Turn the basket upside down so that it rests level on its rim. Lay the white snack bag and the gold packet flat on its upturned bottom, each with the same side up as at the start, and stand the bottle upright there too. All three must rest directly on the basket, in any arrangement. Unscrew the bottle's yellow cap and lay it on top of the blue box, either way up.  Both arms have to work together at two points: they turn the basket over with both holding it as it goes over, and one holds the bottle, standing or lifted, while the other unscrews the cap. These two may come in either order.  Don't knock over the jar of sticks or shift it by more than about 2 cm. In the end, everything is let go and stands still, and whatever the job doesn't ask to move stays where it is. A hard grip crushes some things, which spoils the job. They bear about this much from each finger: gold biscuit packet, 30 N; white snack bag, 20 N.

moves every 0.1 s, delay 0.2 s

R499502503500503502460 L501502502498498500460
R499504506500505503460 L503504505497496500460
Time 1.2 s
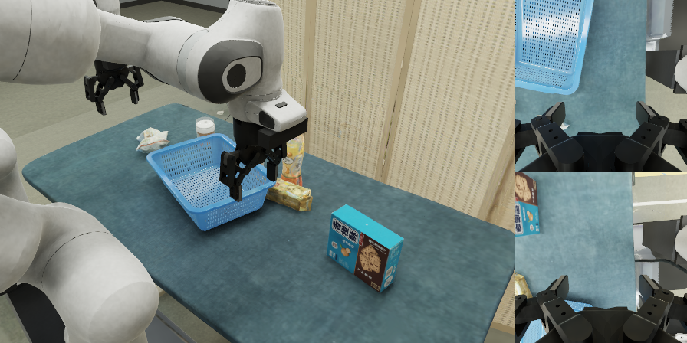C534 R496617402499600500429499430085e414531318 L408616490499600502430501428085e326531405

R499508512501509506463 L506508510494493501464
R499510517501514509473 L509510514492491501473
R498512519501515510482 L511512516491489501483
R499512519501515510491 L511512516490488500493
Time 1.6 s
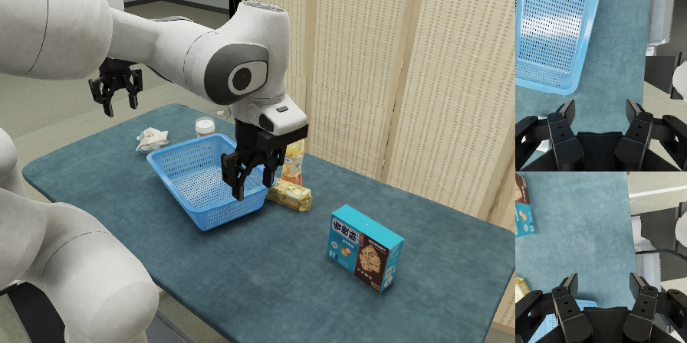C534 R495619405493600501422495438058e417529321 L410618492498600496436496423057e330529409

R498512519501516510500 L511511515490488500500
R498512518501516510500 L511512516490488501500
R498512519502516510500 L511512517490488501500
R498512520502516510500 L512512516490488501500
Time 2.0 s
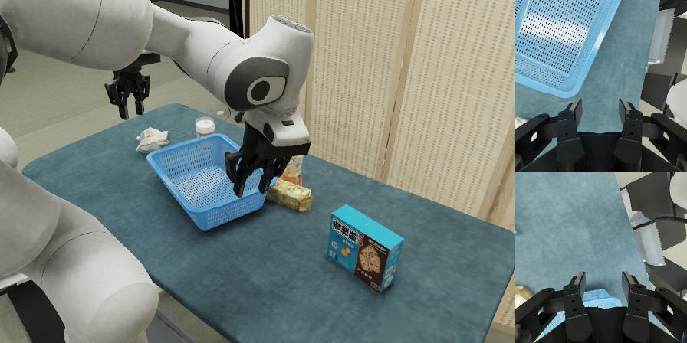C534 R494625414477597506410481461044e426525330 L414624500500598480453483413045e342524424

R498512519501515510500 L510512517490487501500
R498512520501515510500 L511512516490487501500
R498512520502516510500 L512512516489488500500
R498512519502516509500 L511512517489488500500
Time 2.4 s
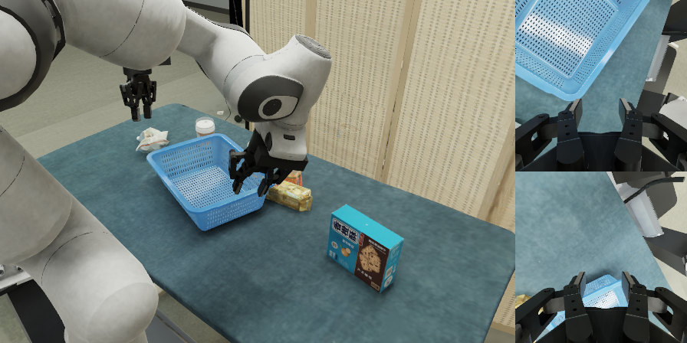C534 R493630421466593514407469480044e433524336 L418629506503595468468471410045e352523435

R498512519501516509500 L511511517490488501500
R497512520501516510500 L511512517490488501500
R498512520502515510500 L512512516490488501500
R499512520502515510500 L511512517490488500500
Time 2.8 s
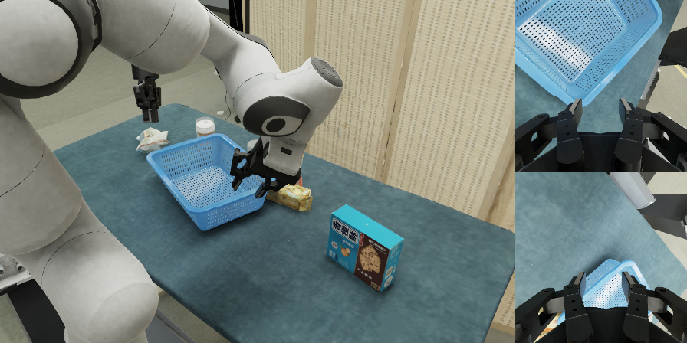C534 R491635428458587525410456502044e439523342 L422635512509589455486457411045e361526448

R498513520501516510500 L511512517490488500500
R498513521501516510500 L512512517490488500500
R498513520502516509500 L512512517490488501500
R498512520502516509500 L512512517490487501500
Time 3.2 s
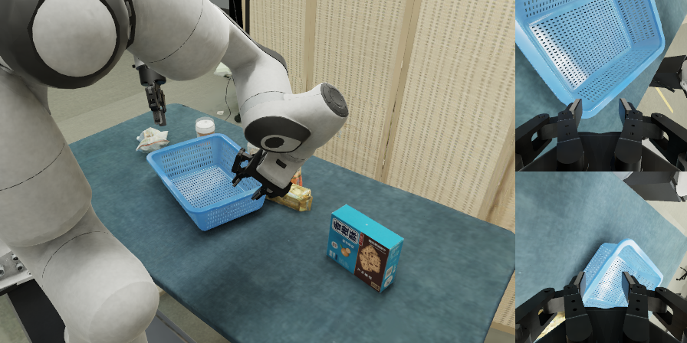C534 R490640436452580537421443522044e445523348 L427640519518582445502444417045e368530460

R498512519501516510500 L511511517490488500500
R498513520501515510500 L511512517490488500500
R499513520502515509500 L511512517490488501500
R498511517501514508500 L510510515491490501500
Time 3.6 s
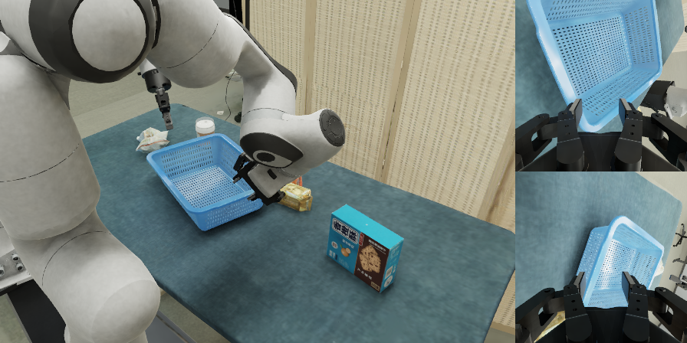C534 R489645444452572550438432538044e449524353 L431646526528574438517433428045e373537470

R498507512501510505500 L507506510494493500500
R499506510501507504500 L505504508496495500500
R500505509501507504500 L505504507496495500500
R500507508500506504500 L505505507496495500500
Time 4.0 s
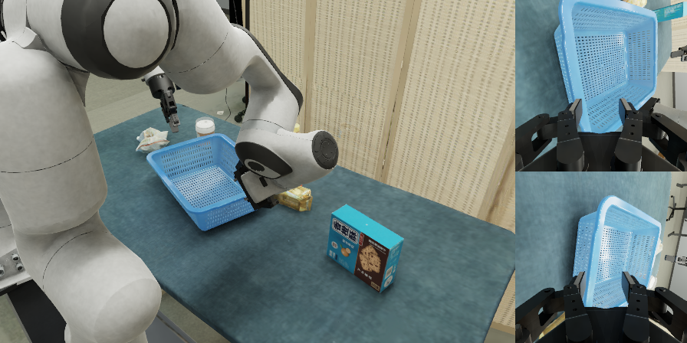C534 R488649450454566559453425546044e453525357 L434650531535567435527426438045e376543478

R500505508500506503500 L503505506496496500500
R500503508500505503500 L503503504497497500500
R499504507501505503500 L504502505497497500500
R500505506500505503500 L504504506497496500500
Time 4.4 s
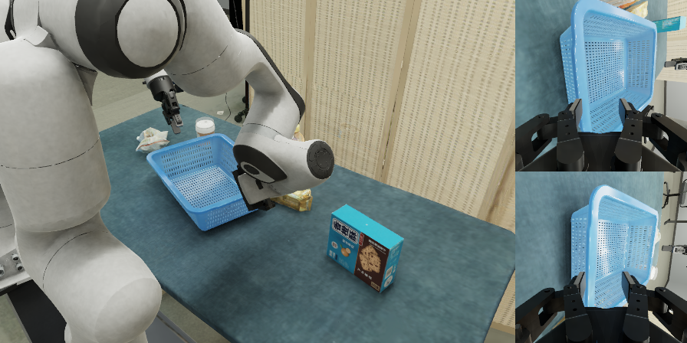C534 R488651453456563564461423550044e454526360 L436652533539564434531423444045e377546481

R500504505500504502500 L503503505497497500500
R500502503 L501501503
R500500502
hold
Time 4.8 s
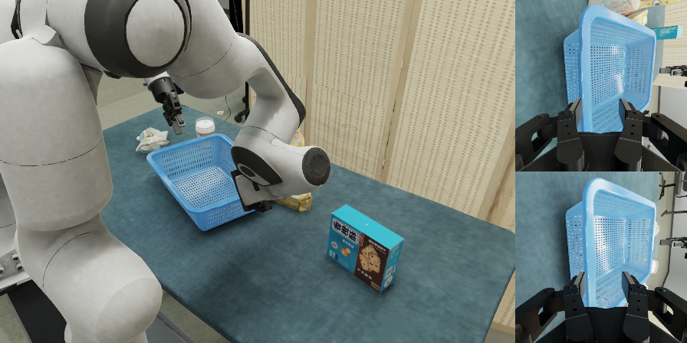C534 R488652455457562566467421552044e455527361 L437653535542562433533421448045e377548483

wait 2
R499507502 L501507498
R497514504 L502514497
R495521506 L504522495
R495523507 L504524494
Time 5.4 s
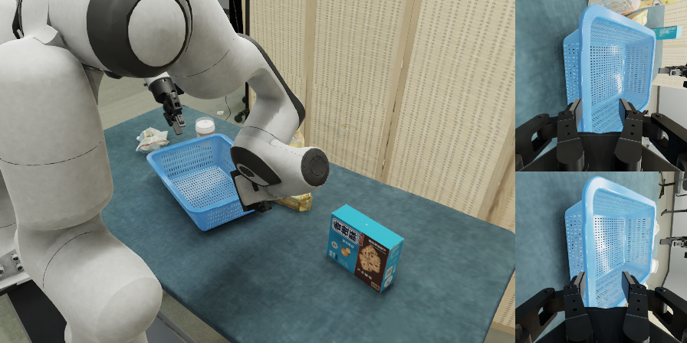C534 R487654455457561566467421552044e456527362 L437654535542561433533421449045e377548484

R496517507 L504518494
R497511507 L505511495
R498504506 L504505496
R498503504 L503504496
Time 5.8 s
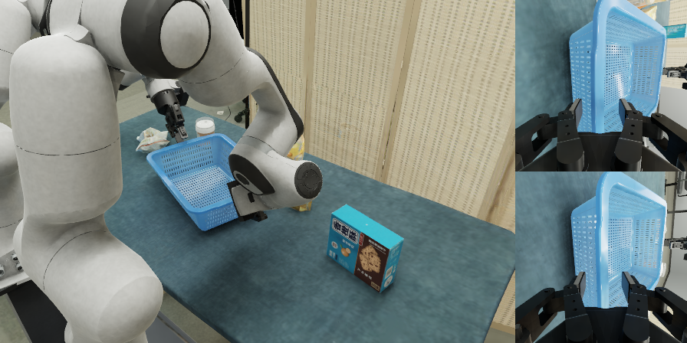C534 R485662458457561566467421552044e460530368 L439663532542561433533421449045e379551485

R499502502500500500460 L501503498501500500460
R500501501500500500460 L501501500501500500460
R500500501501500500460 L501500500501500500460
R500501500500500500468 L500500500500500500468
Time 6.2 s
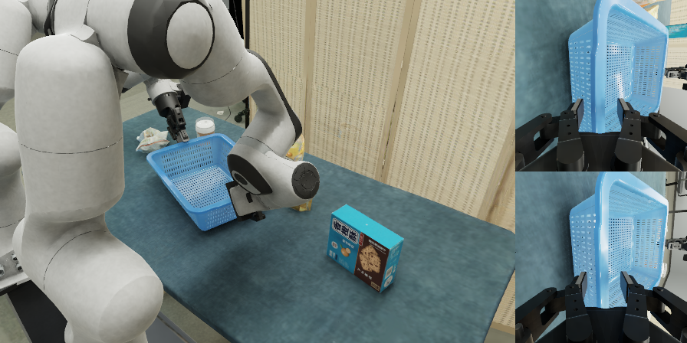C534 R484663459457562566467421552036e460530370 L439664531542561433533421449037e380551485

R500501500500500500478 L500500500500500500478
R500500500500500500485 L500500500500500500485
R500500500500500500485 L500500500500500500485
R500500500500500500485 L500500500500500500485
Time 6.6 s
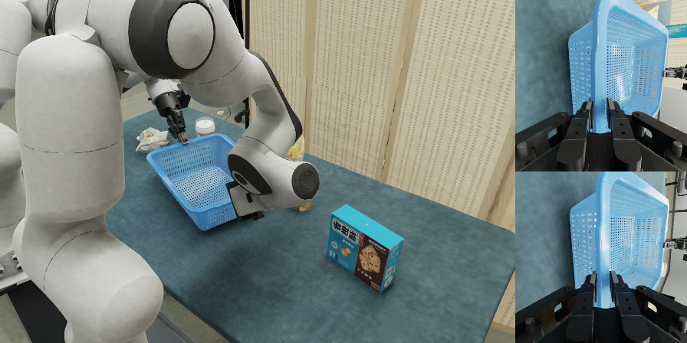C534 R485663460458561567467421552014e460530369 L439664531542561433533421448015e379550485

R500494500 L500494500
R500488500 L500488500
R500477500 L500477499
R499472499 L500472499
R499482499 L499483498
R499495499 L499496498
R499504499 L499505499
